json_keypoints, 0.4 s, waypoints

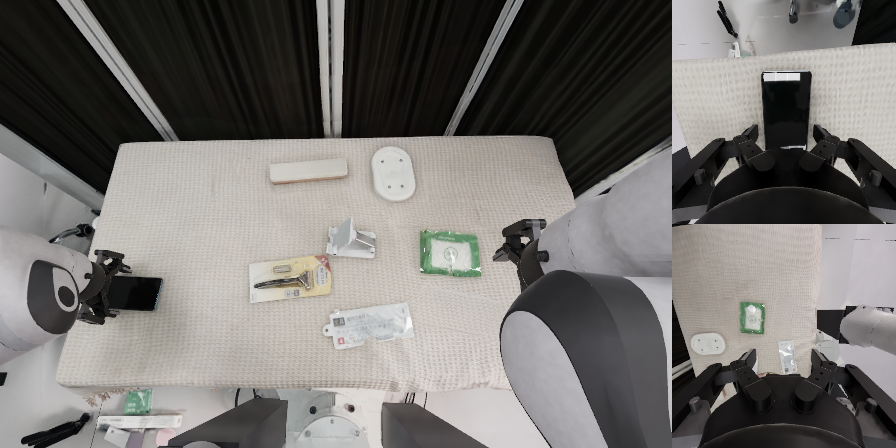R 326 -241 298, 0 0 -100, -100 -3 0, 85. L 353 476 24, 0 0 -100, 100 -3 0, 85. Camera 235 -11 761, 37 2 -93, 3 -100 -1
{"right": {"points": [326.3, -241.0, 417.9, 378.5, -239.3, 297.7, 273.6, -242.4, 298.0]}, "left": {"points": [352.8, 476.0, 143.7, 405.5, 474.6, 23.8, 300.6, 477.9, 23.6]}}

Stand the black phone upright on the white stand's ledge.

{"left": {"points": [353.7, 475.9, 132.0, 406.1, 474.3, 12.0, 301.2, 477.2, 12.0]}}
